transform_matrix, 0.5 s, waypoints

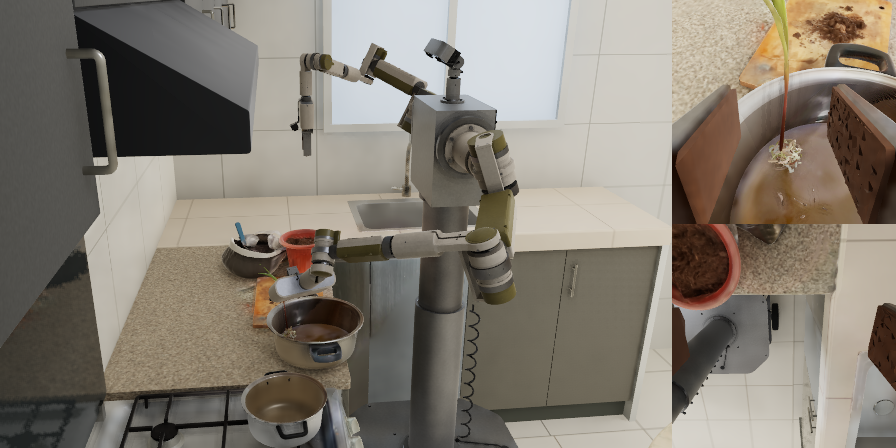R 398 -395 398, 0 2 -100, -1 -100 -2, 84. L 485 266 165, 23 -78 -58, -95 -31 5, 40. Camera 511 1776 912, -9 -93 -34, -100 10 0
right matrix: 1.000 -0.007 0.005 0.398 -0.007 -1.000 0.015 -0.395 0.005 -0.015 -1.000 0.398; gripper: 0.084
left matrix: 0.217 -0.949 0.230 0.485 -0.536 -0.312 -0.784 0.266 0.816 0.047 -0.577 0.165; gripper: 0.040

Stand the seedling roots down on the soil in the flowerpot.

right matrix: 1.000 -0.006 0.006 0.398 -0.006 -1.000 0.015 -0.395 0.005 -0.015 -1.000 0.398
left matrix: 0.217 -0.949 0.229 0.495 -0.536 -0.312 -0.784 0.210 0.816 0.047 -0.577 0.129; gripper: 0.018
